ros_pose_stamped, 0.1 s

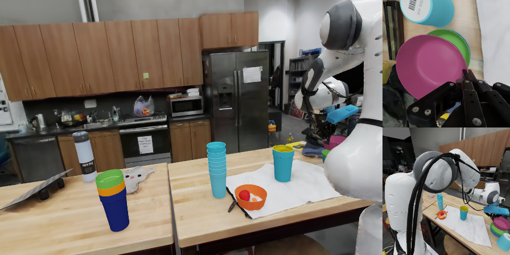R 478 -391 135, 1 -26 -97, 0 97 -26, 3. Camera -215 454 491, 94 -24 -24, -27 -96 -9
pose: {position: {x: 0.4781, y: -0.3906, z: 0.1350}, orientation: {x: -0.002, y: 0.992, z: -0.129, w: 0.003}}
gripper: {position: 0.0033}

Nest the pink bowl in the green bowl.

pose: {position: {x: 0.4784, y: -0.3920, z: 0.1174}, orientation: {x: -0.001, y: 0.992, z: -0.130, w: 0.003}}
gripper: {position: 0.0002}
